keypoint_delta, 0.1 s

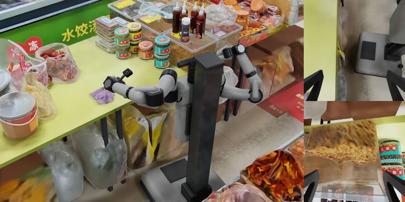R 350 1365 2122, -36 65 67, -89 0 -47, 89. L -131 1385 1828, 57 71 42, 59 0 -81, 89. Base. Camera 1515, 0 62 78, 100 0 0

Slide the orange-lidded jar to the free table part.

R500500500496500498504500502 L500500500 B507502489
